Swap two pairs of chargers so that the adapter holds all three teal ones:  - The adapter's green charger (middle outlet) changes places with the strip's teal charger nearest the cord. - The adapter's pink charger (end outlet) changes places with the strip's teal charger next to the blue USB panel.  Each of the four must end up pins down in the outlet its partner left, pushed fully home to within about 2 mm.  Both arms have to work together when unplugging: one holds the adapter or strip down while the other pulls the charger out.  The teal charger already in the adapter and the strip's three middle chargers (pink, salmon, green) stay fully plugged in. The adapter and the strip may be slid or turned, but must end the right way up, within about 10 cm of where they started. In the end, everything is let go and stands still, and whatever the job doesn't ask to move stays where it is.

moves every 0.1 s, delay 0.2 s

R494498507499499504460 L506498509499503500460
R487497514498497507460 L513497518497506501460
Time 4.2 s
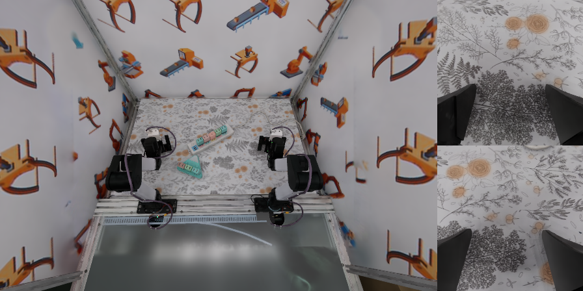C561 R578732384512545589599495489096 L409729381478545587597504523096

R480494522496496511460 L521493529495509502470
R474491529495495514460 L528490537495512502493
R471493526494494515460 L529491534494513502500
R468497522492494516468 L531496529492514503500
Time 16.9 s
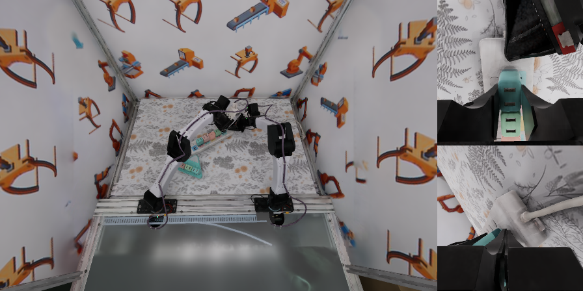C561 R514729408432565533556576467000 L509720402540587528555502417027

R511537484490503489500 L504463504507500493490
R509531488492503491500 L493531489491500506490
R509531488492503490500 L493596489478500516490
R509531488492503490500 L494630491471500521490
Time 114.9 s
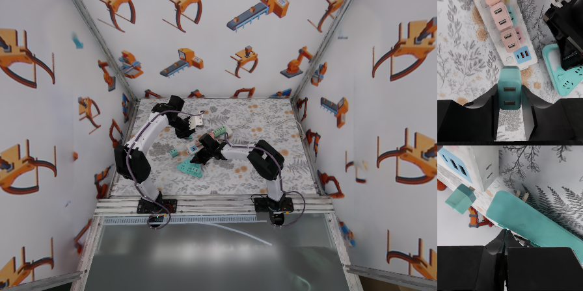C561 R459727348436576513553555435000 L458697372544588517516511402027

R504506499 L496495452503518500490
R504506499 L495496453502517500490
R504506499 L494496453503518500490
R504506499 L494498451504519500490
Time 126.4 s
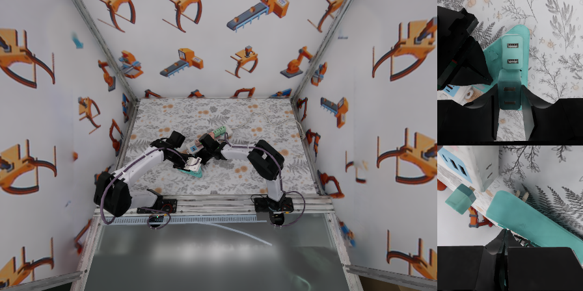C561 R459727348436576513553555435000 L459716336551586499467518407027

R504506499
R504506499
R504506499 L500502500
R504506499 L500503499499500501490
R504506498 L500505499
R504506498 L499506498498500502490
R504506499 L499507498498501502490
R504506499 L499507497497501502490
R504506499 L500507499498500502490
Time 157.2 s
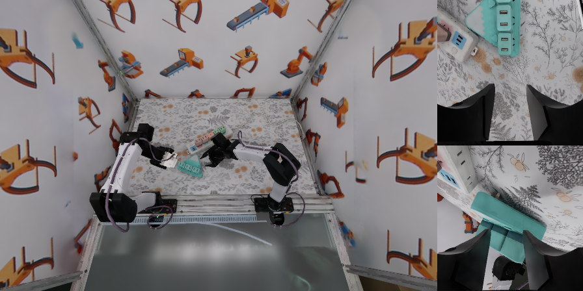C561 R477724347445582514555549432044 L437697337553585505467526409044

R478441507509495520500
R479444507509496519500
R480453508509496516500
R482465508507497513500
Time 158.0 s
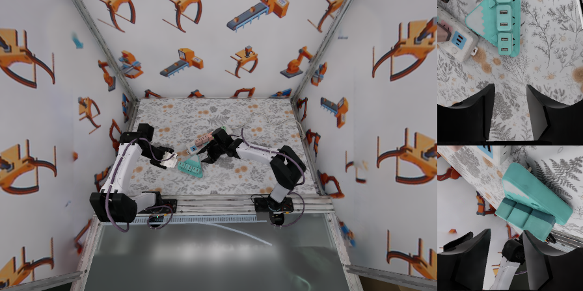C561 R473711348433572516550560438044 L437697337553585505467526409044

R499499502
hold
hold
hold
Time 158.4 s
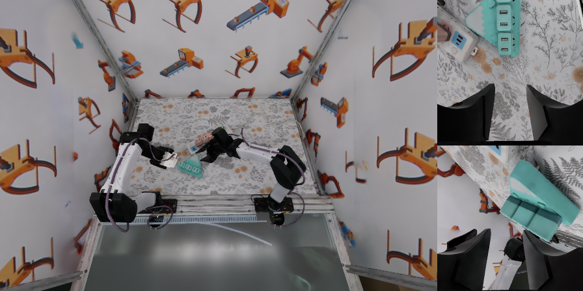C561 R471709349430570517548563439044 L437697337553585505467526409044

R501502500
hold
hold
hold
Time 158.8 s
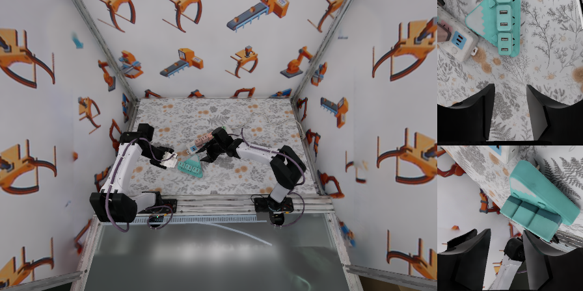C561 R471709349430570517548563439044 L437697337553585505467526409044

hold
hold
hold
hold
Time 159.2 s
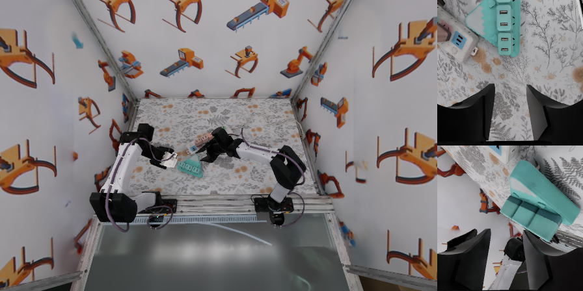C561 R471709349430570517548563439044 L437697337553585505467526409044

hold
hold
hold
hold
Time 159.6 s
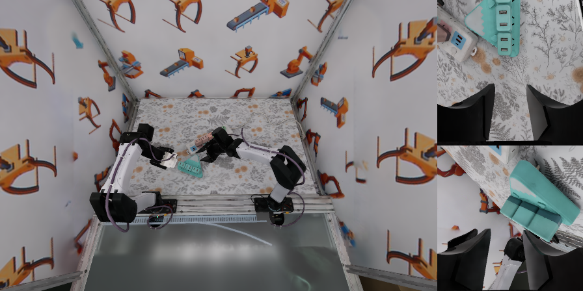C561 R471709349430570517548563439044 L437698337553585505467526409044

done
